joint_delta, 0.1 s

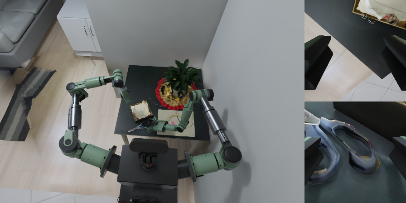R joints -3 94 107 96 -42 -59 -17, 370 50 22, 31 76 -57, 93 -38 0, 68. L joints 1 61 -20 -92 -92 98 -30, 487 237 202, 1 0 -100, -73 -68 0, 53. Camera -193 -21 1360, 51 3 -86, 7 -100 1

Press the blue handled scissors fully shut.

R499499501494495507504501 L500500500500500500500501
